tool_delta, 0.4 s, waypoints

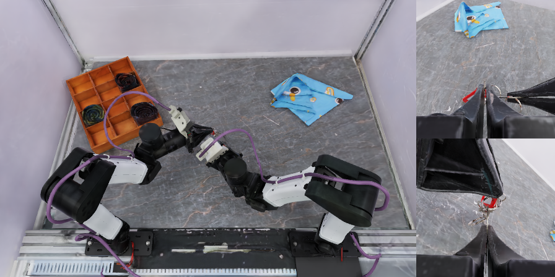R 1 832 444, -43 15 89, 76 -48 44, 2. L -29 801 477, 87 1 49, 49 -1 -87, 1. Camera 955, -3 87 49, 100 4 0

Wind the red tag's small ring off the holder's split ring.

R499500500500500500498 L499500500500499500499
